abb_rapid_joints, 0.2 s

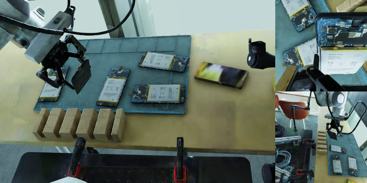R joints 40 25 -14 -121 -23 132 -16, 507 169 142, 1 -42 -91, -87 45 -22, 72. Camera -4 -198 714, 61 25 -75, 17 -97 -19
MoveAbsJ [39.8,24.8,-13.7,-120.5,-22.8,132.4,-16.1], vmax, fine, tool0;
g_MoveTo 71.8;

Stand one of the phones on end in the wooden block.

MoveAbsJ [43.3,22.3,-14.5,-123.6,-30.4,123.0,-18.8], vmax, fine, tool0;
g_MoveTo 31.2;
